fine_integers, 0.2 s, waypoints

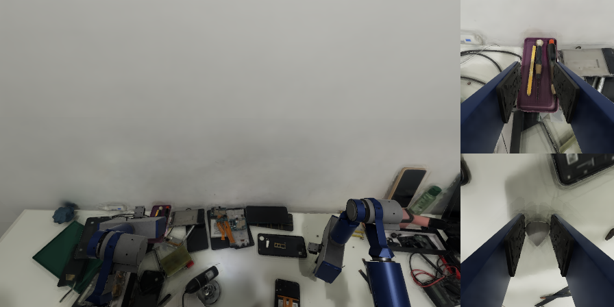R 402 -282 25, -1 0 -100, 89 -46 -1, 26. L 521 268 98, 65 4 -76, 6 -100 0, 34. Base. Camera 116 1 748, 75 0 -66, 0 -100 0
40197,-28196,2493,-26829,-16231,99,2586,52122,26816,9829,-29296,-817,-10770,3391,0,0,0

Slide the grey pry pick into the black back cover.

40752,-27767,2465,-26830,-16241,88,2322,52132,26817,9838,-29291,-830,-10761,3416,0,0,0
